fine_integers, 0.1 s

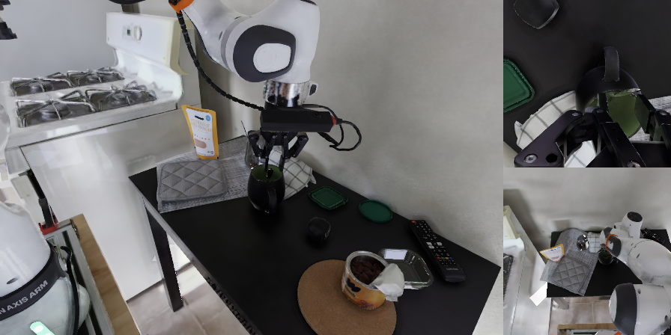R 508 -33 160, -1 10 -100, -83 56 7, 35. Camera 112 -426 507, 54 65 -54, 77 -64 0
50846,-3256,16037,-14489,27448,1453,3523

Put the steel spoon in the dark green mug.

50917,-3363,17331,-14495,27459,1516,3552
